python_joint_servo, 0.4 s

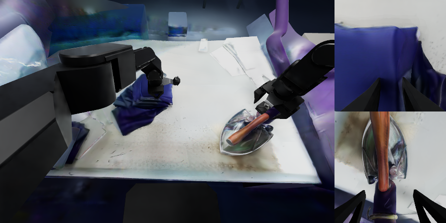R joints -80 54 107 -94 -13 63 19, 485 -317 191, 1 0 -100, 84 55 1, 74. L joints 62 1 -93 17 35 -55 -36, 650 75 56, 1 -1 -100, -100 -3 -1, 32. Torso joints 20. Base. Camera 218 25 636, 50 0 -87, 0 -100 0
right.servo_j([-1.391, 0.947, 1.871, -1.643, -0.223, 1.096, 0.339])
right.gripper.move(0.074)
left.servo_j([1.080, 0.019, -1.616, 0.305, 0.607, -0.954, -0.630])
left.gripper.move(0.032)
torso.move(0.020)
base.move(0.000, 0.000, 0.000)

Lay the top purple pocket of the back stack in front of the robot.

right.gripper.move(0.075)
left.servo_j([1.077, 0.030, -1.625, 0.287, 0.603, -0.953, -0.615])
left.gripper.move(0.034)
